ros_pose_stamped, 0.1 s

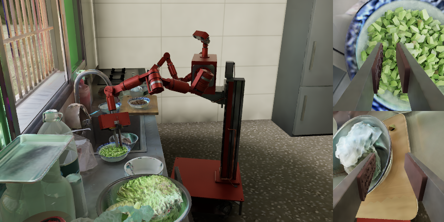R 565 -344 143, 57 37 -73, 10 -92 -39, 35. L 472 725 73, -27 41 -87, 72 69 10, 15. Base. Head 31 46. Camera 4 2093 784, 14 -93 -34, -99 -15 0
right_pose: {position: {x: 0.5649, y: -0.3436, z: 0.1433}, orientation: {x: -0.929, y: 0.013, z: -0.306, w: 0.206}}
right_gripper: {position: 0.0350}
left_pose: {position: {x: 0.4723, y: 0.7253, z: 0.0726}, orientation: {x: -0.366, y: -0.895, z: -0.144, w: 0.212}}
left_gripper: {position: 0.0150}
base: {forward: 0.0000, left: 0.0000, turn_left: 0.000}
head: {pan: 0.548, tilt: 0.799}

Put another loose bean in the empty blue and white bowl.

right_pose: {position: {x: 0.5649, y: -0.3436, z: 0.1432}, orientation: {x: -0.929, y: 0.012, z: -0.307, w: 0.205}}
right_gripper: {position: 0.0342}
left_pose: {position: {x: 0.4696, y: 0.7255, z: 0.0703}, orientation: {x: -0.366, y: -0.895, z: -0.143, w: 0.213}}
left_gripper: {position: 0.0149}
head: {pan: 0.548, tilt: 0.796}
